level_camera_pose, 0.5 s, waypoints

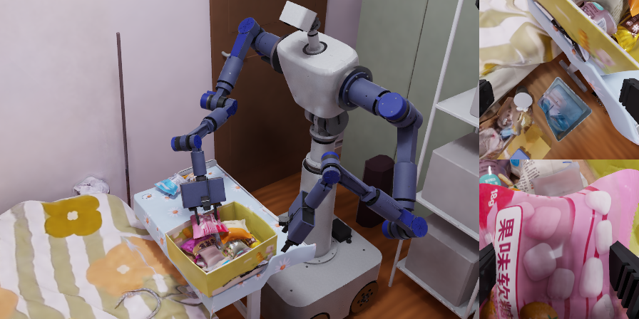R -114 1167 1319, 13 87 -48, -96 0 -28, 55. L 144 1102 1164, -42 91 4, 10 0 99, 82. Camera 1315, 0 56 83, 100 0 0
R472792580513587452404500472055 L536776541458591504510500599082

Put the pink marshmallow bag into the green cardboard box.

R472801580514586451404500473054 L536775541458591504510500599082
